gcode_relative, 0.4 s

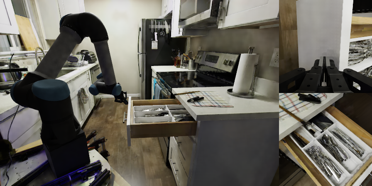R 525 189 -74, 44 -41 -79, 58 -54 61, 1. Camera -123 -589 373, 68 65 -34, 69 -72 -1

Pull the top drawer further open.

G91 G1 X16.8 Y-15.3 Z-0.4 A-0.9 B-0.6 C0.1 S0.0
